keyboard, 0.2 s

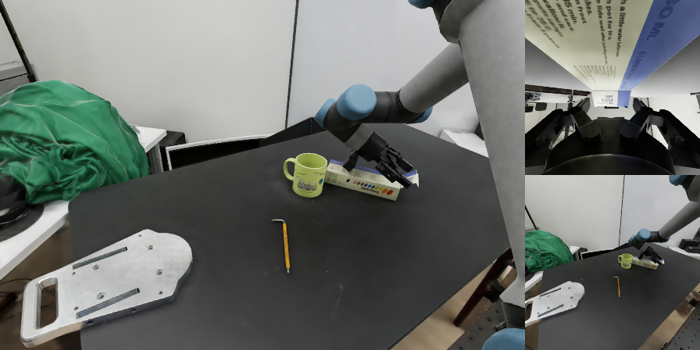R 416 408 653, 80 48 -35, 40 0 92, 85. Camera 475, 2 54 84, 100 -4 0

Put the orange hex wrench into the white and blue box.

> a9 r12 s2 i3 e1 x1
